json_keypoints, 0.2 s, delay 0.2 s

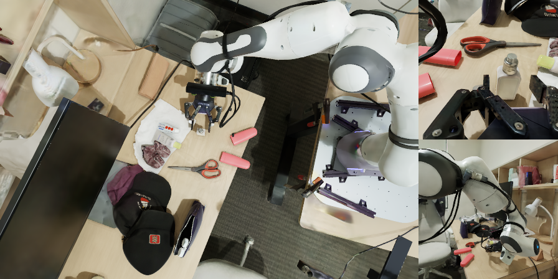R 604 58 41, -10 91 -39, 99 11 0, 61. Camera 543 169 1006, 2 -8 -100, -97 -24 0
{"arm": {"points": [615.9, -52.0, 88.1, 563.8, 53.4, 40.7, 644.8, 62.0, 40.9]}}

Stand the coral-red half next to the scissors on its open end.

{"arm": {"points": [622.1, -82.3, 159.2, 558.8, 7.8, 96.4, 638.6, 26.5, 96.2]}}
